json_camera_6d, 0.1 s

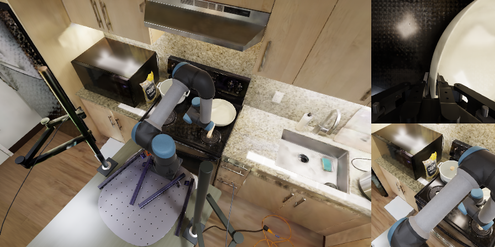R 172 -37 1715, 31 42 85, 80 -61 1, 10. Camera 1446, 0 -61 -79
{"arm": {"position": [0.172, -0.037, 1.715], "rotation": [-0.517, -0.675, 0.527, 0.796, -0.606, 0.006], "gripper": 0.010}}

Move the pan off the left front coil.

{"arm": {"position": [0.171, -0.034, 1.717], "rotation": [-0.517, -0.675, 0.527, 0.797, -0.603, 0.009], "gripper": 0.000}}
